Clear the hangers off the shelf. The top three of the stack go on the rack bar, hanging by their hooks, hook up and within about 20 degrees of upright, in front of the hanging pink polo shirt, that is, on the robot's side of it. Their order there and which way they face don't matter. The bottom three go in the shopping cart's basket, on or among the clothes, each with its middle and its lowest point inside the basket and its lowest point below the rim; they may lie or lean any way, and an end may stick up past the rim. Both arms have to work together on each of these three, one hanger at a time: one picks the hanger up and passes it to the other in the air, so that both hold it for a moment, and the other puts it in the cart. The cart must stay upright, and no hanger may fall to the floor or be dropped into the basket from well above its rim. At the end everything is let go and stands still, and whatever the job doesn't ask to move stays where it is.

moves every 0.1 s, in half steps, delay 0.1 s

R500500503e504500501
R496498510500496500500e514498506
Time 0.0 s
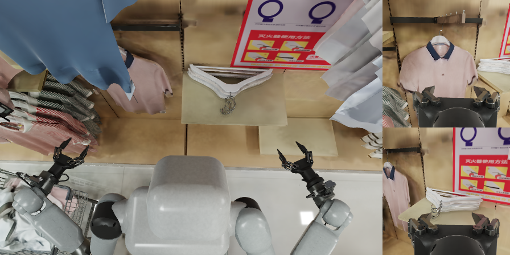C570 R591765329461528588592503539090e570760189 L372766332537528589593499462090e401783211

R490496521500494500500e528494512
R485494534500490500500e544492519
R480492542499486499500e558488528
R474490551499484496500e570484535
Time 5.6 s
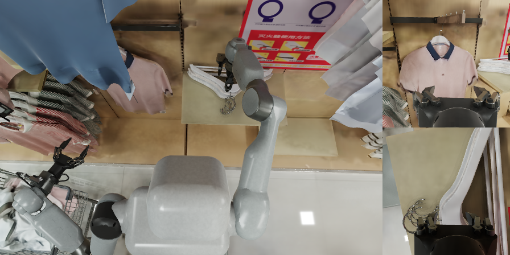C570 R538803417500600500518500598065e551688336 L372766332537528589593499462090e401783211

R501516499
R500512500e516514502
R500510500e517514500
R499510499
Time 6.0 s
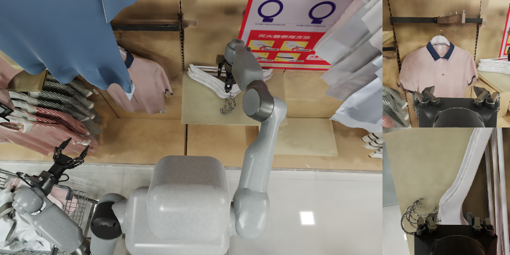C570 R537805418501600500518500598065e552690336 L372766332537528589593499462090e401783211

R503508497
R503504500
R501502501500500500460
R503502500500500500460
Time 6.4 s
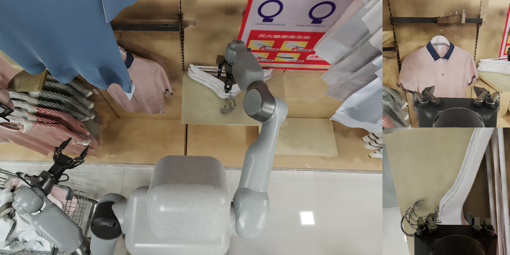C570 R538806417500600500518500598054e553690337 L372766332537528589593499462090e401783211

R501502499500500500460
R501502499500500500460
R500502500500500500460
R500502500500500500460
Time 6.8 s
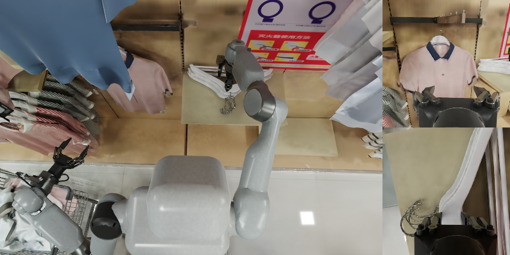C570 R538806417500600500518500598043e553690336 L372766332537528589593499462090e401783211

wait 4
R500480494
R500460489
R497436477499504504490
R495426469498506507490
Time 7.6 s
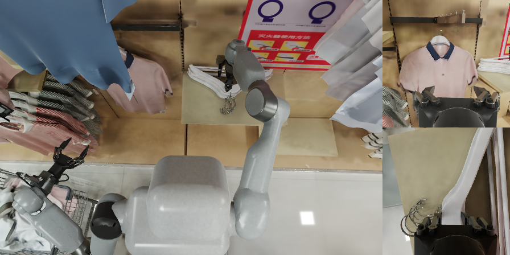C570 R537801414500600499519502598043e556685334 L372766332537528589593499462090e401783211

R486424452494508511490
R480424436491510514490
R477426425490512518490
R474426416488514522490
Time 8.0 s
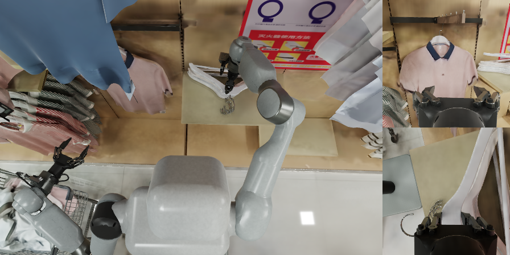C570 R533786399488599491527512596043e564673325 L372766332537528589593499462090e401783211

R476428412488516522490
R474428411490516521490e540436435
R473426412488514522490e531434434
R481428412488514520490
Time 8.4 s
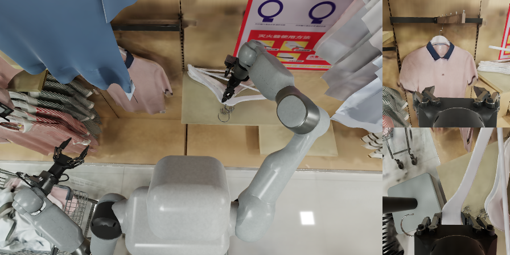C570 R527775383473595485533524591043e573664315 L372766332537528589593499462090e401783211

R480432413488514520490
R474436413488514522490e528452431
R466450427491510525490e515460444
R468468439494506523490
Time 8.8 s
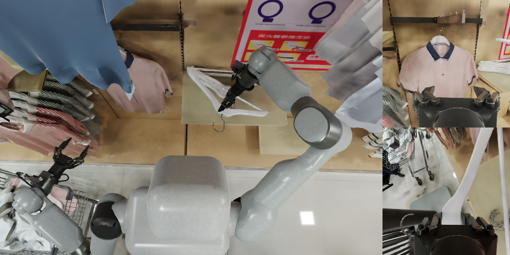C570 R521763366456588481537537585043e579657304 L372766332537528589593499462090e401783211

R479482462496504515490
R469494471497502523490e509496486
R451502470498500533490e514508495
R448516464498498533490
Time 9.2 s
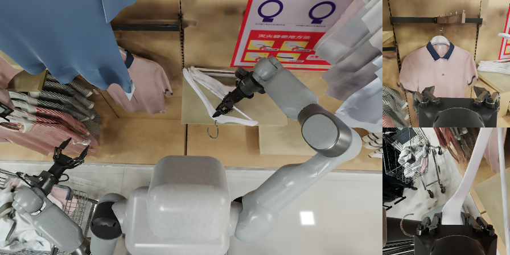C570 R513761359441578479530545584043e584657300 L372766332537528589593499462090e401783211

R440518467497498537490
R437518467495496538490
R437520467497496537490
R437520469498498538490
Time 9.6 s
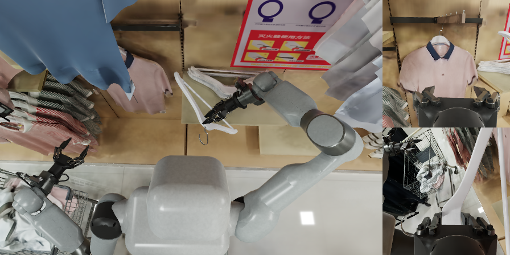C570 R500765353424560477515552584043e590666303 L372766332537528589593499462090e401783211

R440518470497498537490
R465512478497498523490
R469510483498498518490
R463506485498498521490
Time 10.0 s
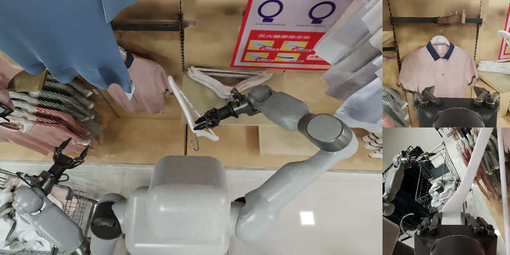C570 R491768348414544476503554584043e593676308 L372766332537528589593499462090e401783211

R466510483497498520490
R475506486498498516490
R480502488498498513490
R483502491498498510490
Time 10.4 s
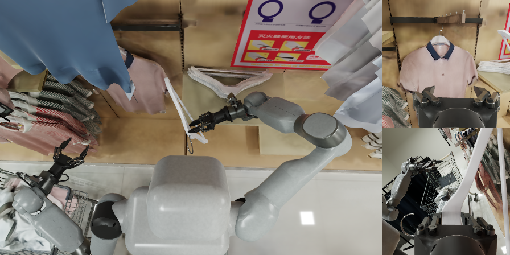C570 R485770345410534474496555584043e594682311 L372766332537528589593499462090e401783211

R486502494500500508490
R487500496500500508490
R487498496500500508490
R487498496500498508490
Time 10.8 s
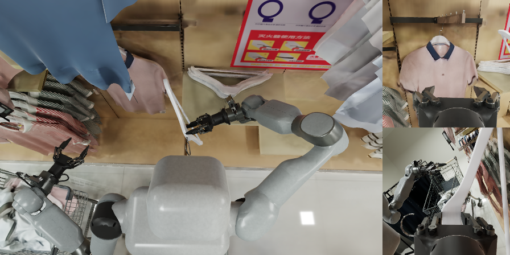C570 R482771344408528473493555583043e594685313 L372766332537528589593499462090e401783211

R489498497498498507490
R492500497
R496498499
R497496500
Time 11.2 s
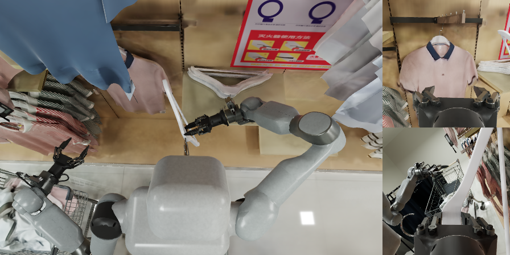C570 R482772344407526473491555583043e593687314 L372766332537528589593499462090e401783211

R497494500
R497494500
R497494500
R497496500
R499496501
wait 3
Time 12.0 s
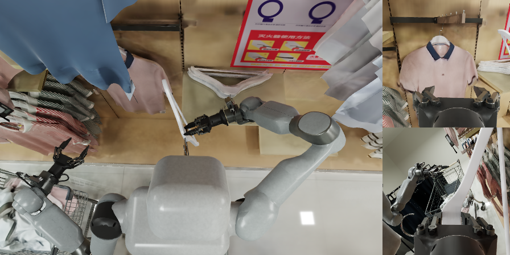C570 R481771344407526473491555583043e593687314 L372766332537528589593499462090e401783211

hold
L504502504e499500501
L515510513503506497500e499502504
L534518526504514496500e497506511
L548528537507518493500e493508518
L567536546511524492500e494510520
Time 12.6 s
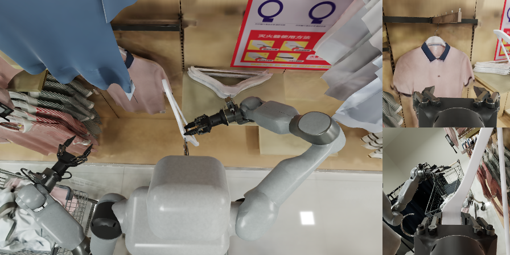C570 R481771344407526473491555583043e593687314 L378769337544523586589499455090e400784213

L584544552511528489500e494512525
L598548555513530487500e490512530
L614550554514532486500e490512532
L627554550514532486500e490512535
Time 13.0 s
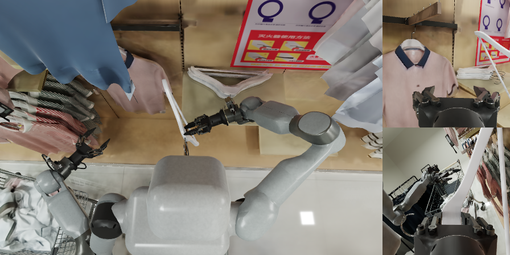C570 R481771344407526473491555583043e593687314 L398778348564511576577498436090e398786219

L638552541514534486500e488512537
L647552530514534483500e488512539
L648552520513532482500e488510539
L648554506510532485500e488508539
